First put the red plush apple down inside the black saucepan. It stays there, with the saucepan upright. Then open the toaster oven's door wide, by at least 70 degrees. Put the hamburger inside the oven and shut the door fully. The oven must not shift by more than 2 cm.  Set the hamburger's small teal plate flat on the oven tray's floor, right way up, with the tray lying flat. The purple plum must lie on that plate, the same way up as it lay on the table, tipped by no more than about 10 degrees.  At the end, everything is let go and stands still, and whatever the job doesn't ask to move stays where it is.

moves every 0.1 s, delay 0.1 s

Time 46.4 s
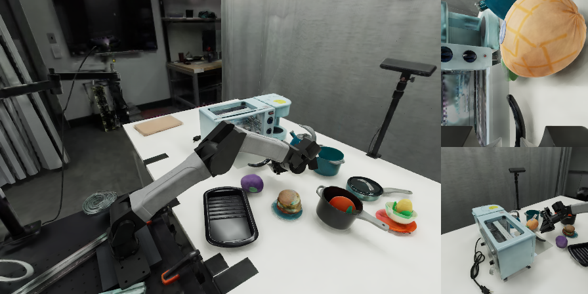C528 R546624447493543590520589459024

R504454467497502486500
R500452459496502482500
R501452458495503478500
R500464457494503477540
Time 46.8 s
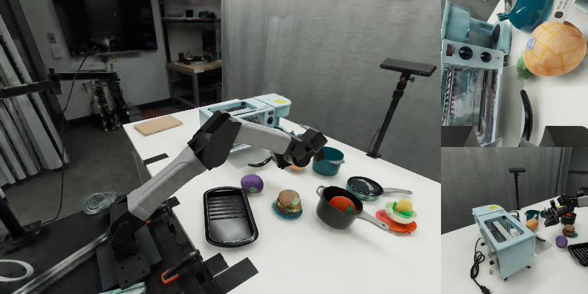C528 R548609438501543590534585460024

R500477455493504478540
R502491466494503483536
R504501469494504481514
R505505471494504478500
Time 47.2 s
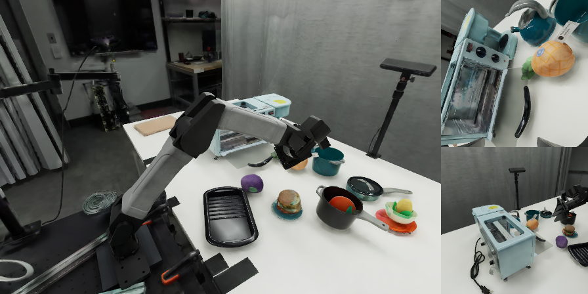C528 R548602426510544589548576457074

R502505466494504475500
R507499462494504472500
R511495460495505469500
R512495460495505467500
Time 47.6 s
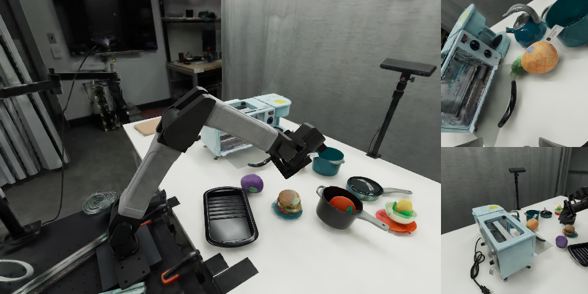C528 R546605416520544587562564454074

R511498459494504468500
R510501458494504468500
R510507456494504469500
R509511455495504470500
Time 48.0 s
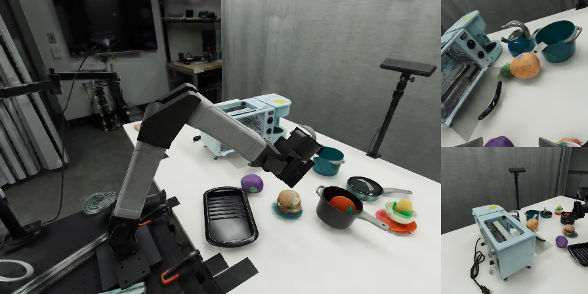C528 R546607404534539586575544451074

R508506469496503477500
R507505474496502477500
R505501478497501477500
R502503478497501479500
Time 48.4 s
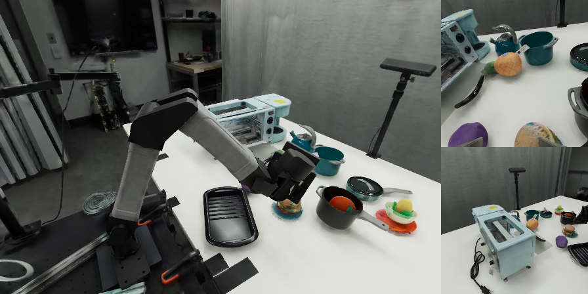C528 R548613394544534583581526447074

R502503478497501482500
R503499481498501484500
R501499486499500486500
R498501489499500489500
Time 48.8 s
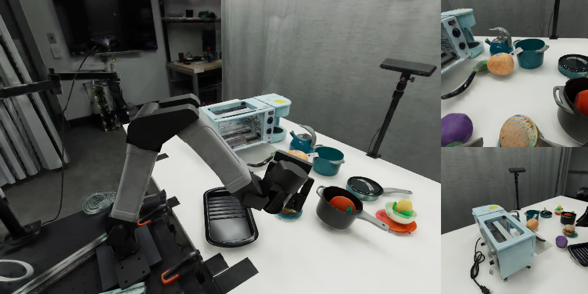C528 R549614388550529582583513445074

R497503491499500492500
R497505491499500493500
R496507491499500494500
R495510490499500495500
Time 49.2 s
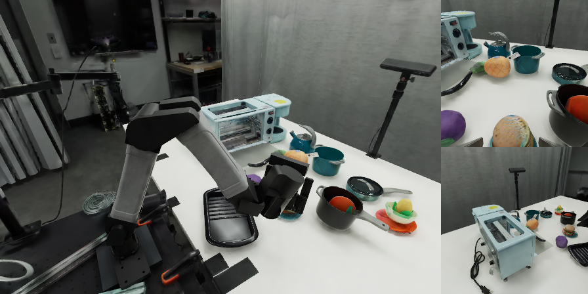C528 R550614385552524582584504445074

R494511492
R494511495
R494512498
R493513499
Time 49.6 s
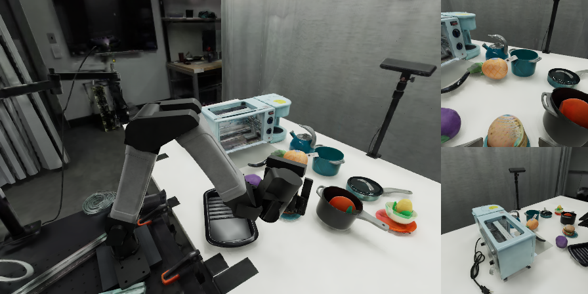C528 R551613384554522582584499445074

R492514499500500504500
R493513499500500504500
R496510499500500503500
R498507499
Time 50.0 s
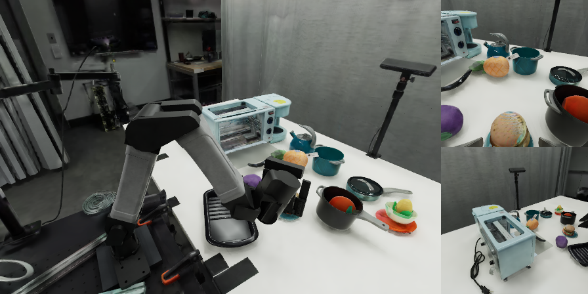C528 R549615384553523582584501445074

R499503499
hold
hold
hold
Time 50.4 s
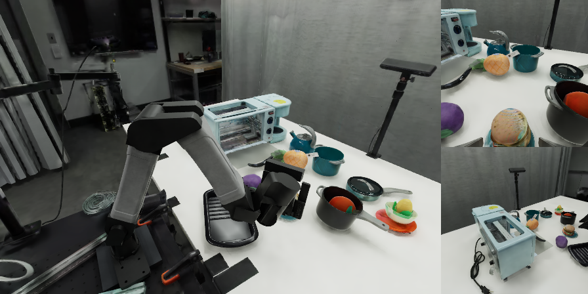C528 R549616384553523582584502445074

R504504509502500499500
R508509519504499498500
R512513524505500497500
R513511526506500497500
R514499520505501496500
